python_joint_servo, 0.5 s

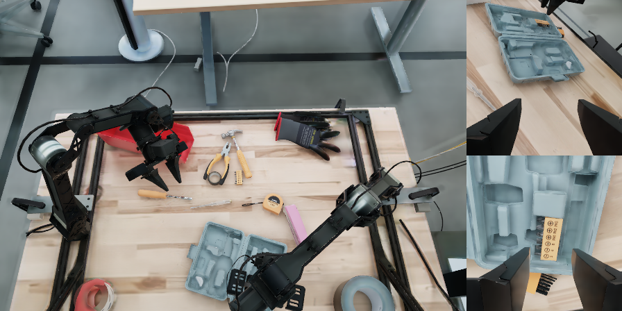R joints 32 137 124 -73 0 143, -254 -44 68, -4 6 -100, -36 -93 -4, 29. L joints 41 107 72 -81 59 93, 60 163 147, -80 -39 -46, -58 71 40, 47. Camera -323 53 1052, 44 -7 -89, -14 -99 1
right.servo_j([0.560, 2.399, 2.166, -1.270, 0.003, 2.496])
right.gripper.move(0.029)
left.servo_j([0.718, 1.872, 1.264, -1.409, 1.024, 1.615])
left.gripper.move(0.047)

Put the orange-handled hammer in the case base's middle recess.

left.servo_j([0.539, 1.569, 1.128, -1.236, 0.516, 1.090])
